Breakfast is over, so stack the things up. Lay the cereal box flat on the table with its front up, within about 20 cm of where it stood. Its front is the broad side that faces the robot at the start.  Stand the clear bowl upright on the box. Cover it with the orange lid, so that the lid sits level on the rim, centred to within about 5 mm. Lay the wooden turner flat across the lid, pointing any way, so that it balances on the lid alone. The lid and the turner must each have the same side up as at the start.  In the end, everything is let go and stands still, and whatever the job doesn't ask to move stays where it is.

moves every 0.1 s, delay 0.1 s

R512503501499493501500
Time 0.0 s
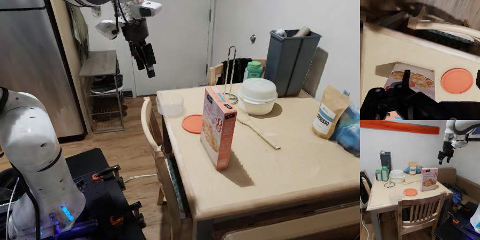C534 R475580430516599498452510587088e374514352

R525507502498485502500
R537510503497479503500
R545511503496475504500
R548511505496474504500
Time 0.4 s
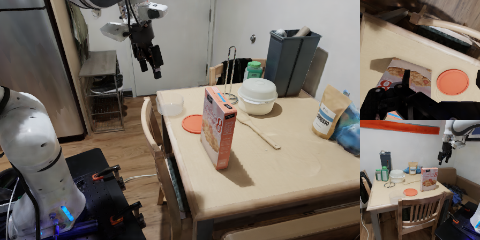C534 R482582430514599499439510578088e379512354

R549511506496473504500
R549510507496473504500
R549510506496472503500
R549510506496472503500
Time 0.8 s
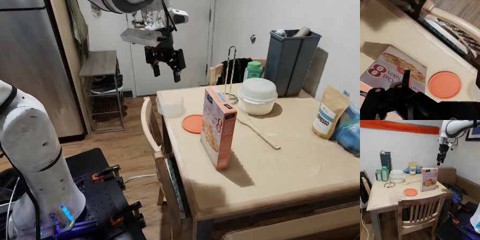C534 R493585431511599500422509562088e390508359

R549510506497472503500
R549509506497472503500
R550509506497472503500
R550509506497472503500
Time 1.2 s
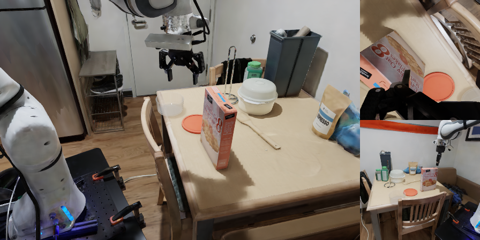C534 R506589432507600500408507538088e402506365

R549510507498473503500
R549510508499473503500
R548510509500473504500
R535507509500480503500
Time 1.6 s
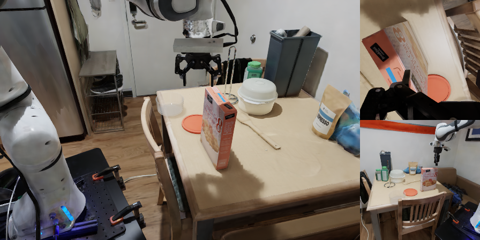C534 R521593432505600499401505509088e414506373

R532506509500482503500
R528505508501484503500
R523503507501485503500
R521502505501487503500
